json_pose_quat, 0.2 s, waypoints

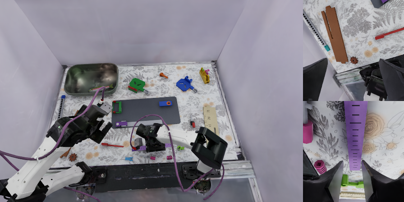R 141 -97 28, -1 0 -100, 100 7 -1, 36. L 183 232 256, 54 7 -84, -48 -79 -38, 94. Camera -81 -27 966, 48 -3 -88, -4 -100 1
{"right": {"position": [0.141, -0.097, 0.028], "rotation": [0.004, -0.681, -0.732, 0.005], "gripper": 0.036}, "left": {"position": [0.183, 0.232, 0.256], "rotation": [0.122, -0.910, 0.300, -0.258], "gripper": 0.094}}

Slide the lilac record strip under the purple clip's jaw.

{"right": {"position": [0.145, -0.092, 0.017], "rotation": [0.001, -0.681, -0.732, -0.011]}}
